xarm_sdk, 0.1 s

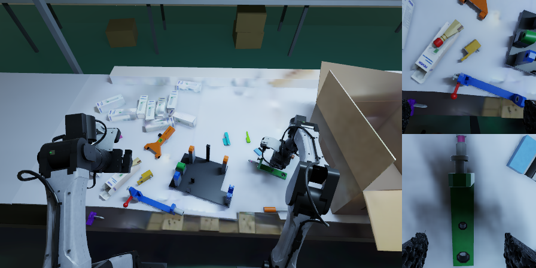R 434 -304 91, 11 19 -97, 91 -42 3, 64. L 271 279 310, 46 0 -89, 2 -100 1, 94. Camera -53 -8 872, 62 3 -78, 4 -100 -1
right.set_servo_cartesian([434.3, -304.5, 90.5, 178.5, -12.8, 65.7])
right.set_gripper_position(581)
left.set_servo_cartesian([271.4, 279.5, 310.0, 179.7, -27.4, 1.2])
left.set_gripper_position(850)

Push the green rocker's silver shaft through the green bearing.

right.set_servo_cartesian([434.7, -297.1, 77.5, 180.0, -14.9, 66.8])
right.set_gripper_position(578)
